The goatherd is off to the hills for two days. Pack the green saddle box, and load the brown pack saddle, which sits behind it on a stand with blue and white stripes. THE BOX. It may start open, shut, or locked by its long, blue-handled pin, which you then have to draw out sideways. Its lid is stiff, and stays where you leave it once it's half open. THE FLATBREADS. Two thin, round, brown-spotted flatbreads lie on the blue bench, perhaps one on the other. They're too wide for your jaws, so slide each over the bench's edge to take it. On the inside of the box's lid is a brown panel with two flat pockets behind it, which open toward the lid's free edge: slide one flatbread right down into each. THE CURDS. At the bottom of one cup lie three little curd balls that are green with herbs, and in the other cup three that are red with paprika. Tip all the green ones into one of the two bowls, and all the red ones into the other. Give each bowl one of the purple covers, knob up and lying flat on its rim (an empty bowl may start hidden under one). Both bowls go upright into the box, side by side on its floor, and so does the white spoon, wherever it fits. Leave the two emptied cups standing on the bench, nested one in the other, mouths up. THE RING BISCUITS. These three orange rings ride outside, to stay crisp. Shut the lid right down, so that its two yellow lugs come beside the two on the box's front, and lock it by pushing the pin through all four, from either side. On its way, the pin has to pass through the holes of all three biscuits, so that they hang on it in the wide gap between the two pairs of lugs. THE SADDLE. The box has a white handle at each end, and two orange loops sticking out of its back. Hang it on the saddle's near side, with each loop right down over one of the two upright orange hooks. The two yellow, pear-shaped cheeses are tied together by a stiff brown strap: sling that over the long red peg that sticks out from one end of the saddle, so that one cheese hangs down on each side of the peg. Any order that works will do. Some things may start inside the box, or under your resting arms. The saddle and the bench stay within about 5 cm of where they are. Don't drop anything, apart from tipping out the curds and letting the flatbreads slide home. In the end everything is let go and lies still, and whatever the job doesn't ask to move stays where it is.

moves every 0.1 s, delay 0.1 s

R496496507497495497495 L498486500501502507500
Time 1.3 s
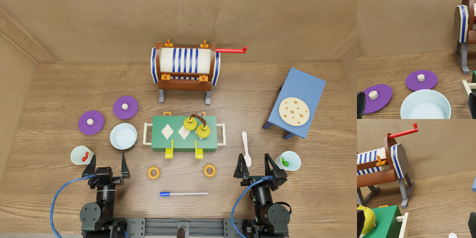C570 R558666278492504600597524507093 L436668276491509599599514507093

R491491514494490494495 L495473500503504513500
R481485518494483491492 L509469501504511518500
R471471517498477490494 L529466502506519520500
R466467516500473490492 L543479502505523522500
R465468516500472489494 L548490502504523523500
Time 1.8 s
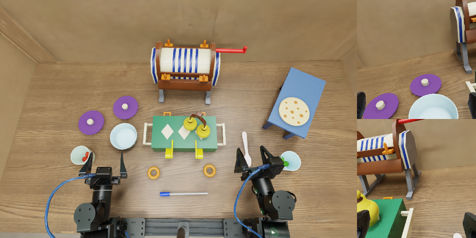C570 R554665283479515597597518518082 L437664276498507600596528500093

R463469515501471490492 L548493502504521524500
R462469514502470490494 L545497502504518524500
R463470514502471490492 L541495503505515525500
R463470514502471489494 L538491503508512525500
R464469514502471489492 L537491504508511525500
